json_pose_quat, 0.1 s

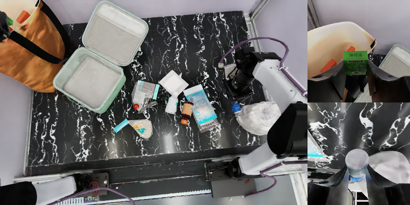R 279 -354 61, -17 -3 -98, 24 -97 -1, 28. L 520 413 379, 99 5 -10, 6 -99 11, 34. Camera 146 3 768, 22 -2 -97, -9 -100 0
{"right": {"position": [0.279, -0.354, 0.061], "rotation": [0.007, 0.989, 0.120, -0.087], "gripper": 0.028}, "left": {"position": [0.520, 0.413, 0.379], "rotation": [0.020, 0.739, 0.057, 0.671], "gripper": 0.034}}

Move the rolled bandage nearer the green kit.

{"right": {"position": [0.279, -0.353, 0.059], "rotation": [0.005, 0.989, 0.119, -0.089], "gripper": 0.000}, "left": {"position": [0.565, 0.422, 0.385], "rotation": [0.022, 0.718, 0.062, 0.693], "gripper": 0.000}}
